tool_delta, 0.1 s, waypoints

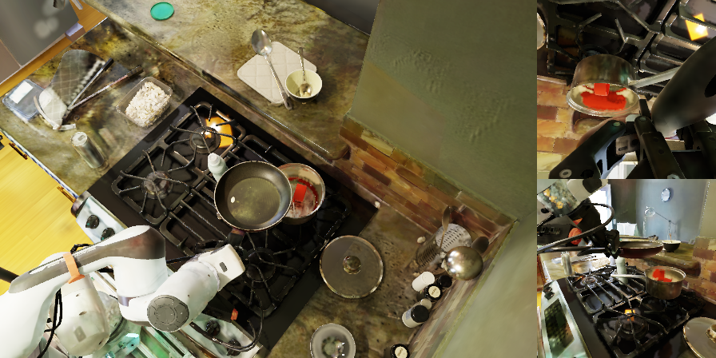R -102 1013 328, 24 76 60, -94 3 34, 25. Camera 1297, -1 89 45, 100 1 0

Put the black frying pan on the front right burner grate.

R567477480494500499475
